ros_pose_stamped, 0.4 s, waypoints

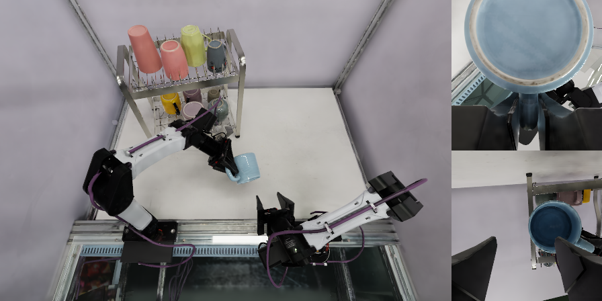R 87 -129 137, 76 21 -61, -21 97 8, 72. L 175 -12 182, -26 -79 -56, 2 -58 81, 16. Camera -125 2 848, 50 2 -87, 0 -100 -2
right_pose: {position: {x: 0.0870, y: -0.1291, z: 0.1371}, orientation: {x: -0.075, y: 0.895, z: 0.083, w: 0.433}}
right_gripper: {position: 0.0720}
left_pose: {position: {x: 0.1754, y: -0.0116, z: 0.1824}, orientation: {x: 0.881, y: -0.051, z: -0.122, w: 0.454}}
left_gripper: {position: 0.0163}

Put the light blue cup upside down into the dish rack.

right_pose: {position: {x: 0.0903, y: -0.1454, z: 0.1368}, orientation: {x: -0.052, y: 0.898, z: 0.055, w: 0.434}}
right_gripper: {position: 0.0908}
left_pose: {position: {x: 0.2038, y: 0.0779, z: 0.1755}, orientation: {x: 0.915, y: -0.114, z: 0.197, w: 0.332}}
left_gripper: {position: 0.0000}
